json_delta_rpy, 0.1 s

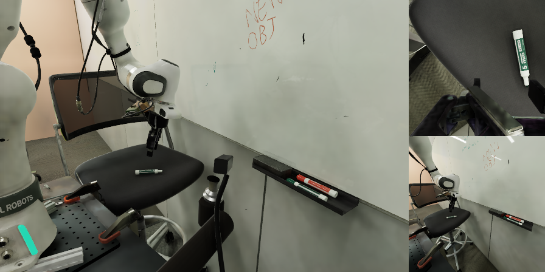R 457 177 13, -16 21 -97, 74 68 2, 62. Camera -7 -585 395, 66 67 -35, 71 -70 0

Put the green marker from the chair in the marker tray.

{"arm": {"position": {"x": -3.5, "y": 10.4, "z": -5.2}, "rotation": {"roll": -0.3, "pitch": 0.1, "yaw": 1.4}}}
